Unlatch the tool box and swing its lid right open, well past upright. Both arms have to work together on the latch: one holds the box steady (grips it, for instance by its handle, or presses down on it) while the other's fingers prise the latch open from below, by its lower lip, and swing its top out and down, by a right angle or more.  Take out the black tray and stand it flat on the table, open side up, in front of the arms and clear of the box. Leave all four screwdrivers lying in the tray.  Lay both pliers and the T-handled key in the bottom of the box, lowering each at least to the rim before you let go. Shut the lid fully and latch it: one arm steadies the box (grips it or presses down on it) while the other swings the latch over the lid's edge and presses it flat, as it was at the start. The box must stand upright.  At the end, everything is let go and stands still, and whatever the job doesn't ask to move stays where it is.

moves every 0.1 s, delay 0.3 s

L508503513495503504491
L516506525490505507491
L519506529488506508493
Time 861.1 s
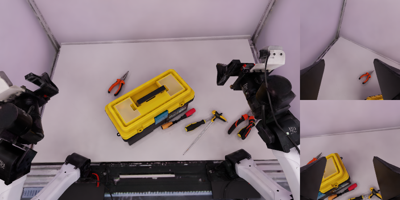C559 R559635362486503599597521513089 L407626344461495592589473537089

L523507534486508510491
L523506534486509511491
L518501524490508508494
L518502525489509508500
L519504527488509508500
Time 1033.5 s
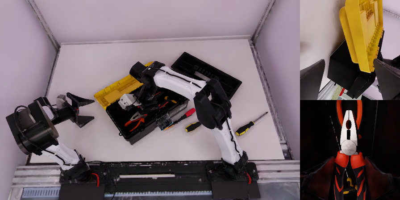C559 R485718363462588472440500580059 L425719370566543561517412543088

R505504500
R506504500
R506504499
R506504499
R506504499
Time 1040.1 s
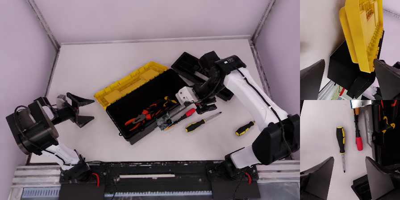C559 R537694354453587486455489589061 L425719370566543561517412543088

R507539504494498499500
R506533503495498500500
R507532501495498500500
R508530499494499499500
R506527499495499499500
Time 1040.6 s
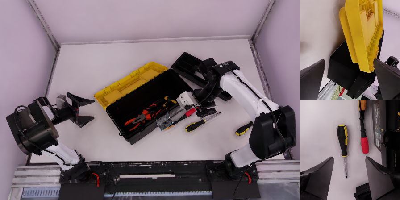C559 R540705355454587482454494589061 L425719370566543561517412543088

R505524498495499499500
R506522498495499499500
R506521498494499499500
R507521498494499499500
R507522496494499499500
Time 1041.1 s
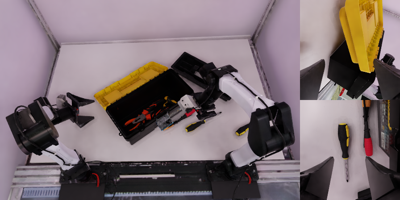C559 R541711355455587480454496589061 L425719370566543561517412543088

R506519495494499499500
R505516496495499499500
R504513497495499499500
R504513497495500499500
R504513496495500499500
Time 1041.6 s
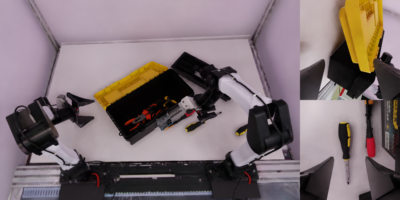C559 R542714355455587479454497589061 L425719370566543561517412543088

R504512496495500499500
R505512495495500499500
R505512495494500499500
R505512495494500499500
R504512495495500499500
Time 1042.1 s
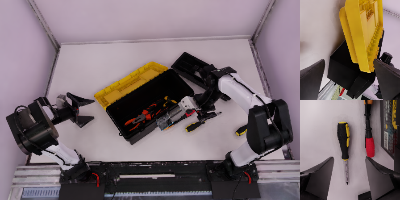C559 R542715355455587479454498589061 L425719370566543561517412543088

R504512495495499499500
R504512495495499499500
R504512495494499499500
R504511495494500499500
R504511495494500499500
R504511495495500499500
R504511495495500499500
R504511495495500499500
R504511495495500499500
R504511495495500499500
R504510495495500499500
R503509496496499499500
R503508497496499500500
R503508497496499500500
R503508497496500499500
R503508497496500499500
R502508497496500500500
R502507497496500500500
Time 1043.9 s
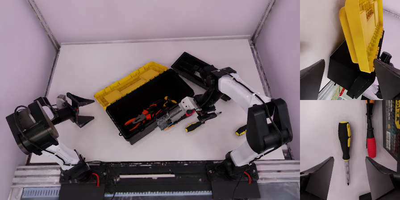C559 R543716355455587479454498589061 L425719370566543561517412543088

R497514492496498499500
R492520488496497499500
R491528487496496499500
R492530490497497500500
R495530496
R497528499
R497525500
R497518499
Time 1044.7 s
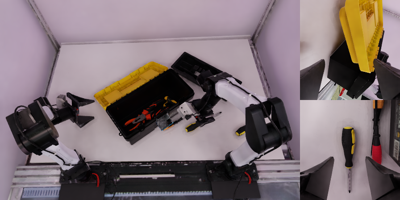C559 R541723352457587476451500587061 L425719370566543561517412543088

R498516498
R498515497497500500500
R499516495496500499500
R499517494496500499500
R499517494496500499500
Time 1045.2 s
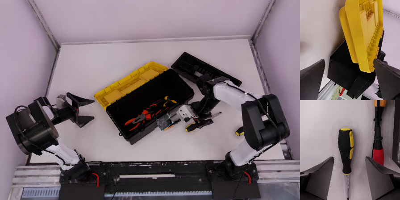C559 R541728353456587478451498587061 L425719370566543561517412543088

R499515494496499499500
R499513495496499499500
R499510495496499500500
R500508494496500500500
R500507494496500500500
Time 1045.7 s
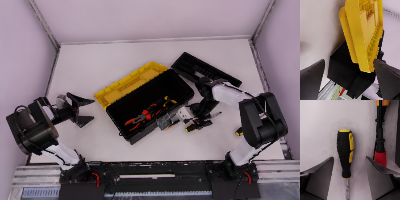C559 R541731353456587477451499587061 L425719370566543561517412543088

R500507493496500499500
R500507493496500499500
R500507493496500499500
R500507493496500499500
R500507493496499499500
R500507493496499500500
R500505495
R500503496
R500502498
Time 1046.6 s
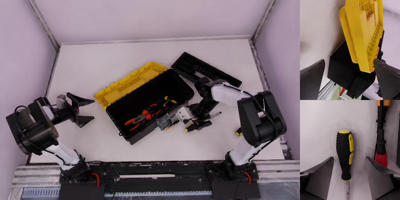C559 R541732352457587475451500587061 L425719370566543561517412543088

R500502498
R500502498
R500501498
R500502498
R500501498
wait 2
R499501499500500501460
R499501499500500501460
R499501499500500501460
R499500500500500501474
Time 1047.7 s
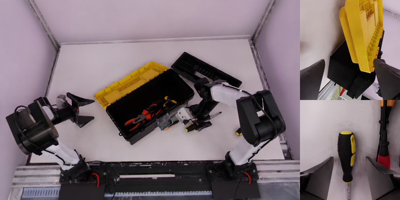C559 R541733352457587475451501587050 L425719370566543561517412543088

R499500499499500501474
R499500499499500500474
hold
hold
hold
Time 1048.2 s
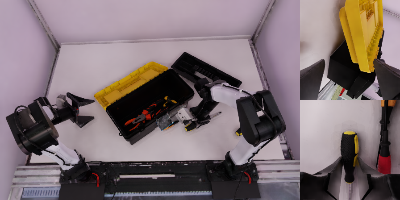C559 R541733352457587475451501587027 L425719370566543561517412543088

hold
R499480500
R499460500
R500441502500503501490
R502427505502507501490
R506422502502515501490
R511424498500522500490
R515427494498527501490
R517428491498530501490
R517429487498531502490
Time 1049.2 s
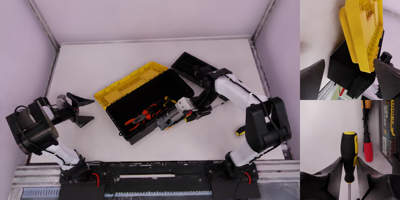C559 R540712356454587482458496591027 L425719370566543561517412543088

R516430484498531503490
R512442498497530503490
R508455514496529502490
R504472519496523501490
R501487529495519500490
